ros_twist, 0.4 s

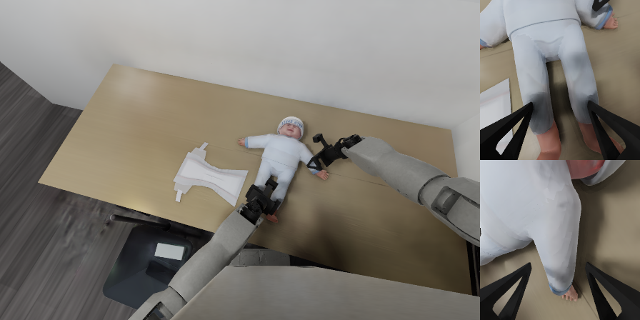R 560 -285 60, 8 43 -90, 63 -72 -29, 89. L 394 -51 68, 53 -37 -76, -57 -82 0, 89. Base. Head 0 66. Camera 161 61 976, 40 0 -92, 1 -100 0

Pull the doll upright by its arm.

right_twist: {linear: {x: 0.004, y: 0.024, z: -0.032}, angular: {x: 0.01, y: 0.00, z: 0.00}}
right_gripper: {position: 0.090}
left_twist: {linear: {x: -0.001, y: -0.001, z: -0.015}, angular: {x: 0.00, y: 0.00, z: -0.01}}
left_gripper: {position: 0.089}
cmd_vel: {linear: {x: 0.000, y: 0.000}, angular: {z: 0.000}}
head: {pan: 0.00, tilt: 0.00}
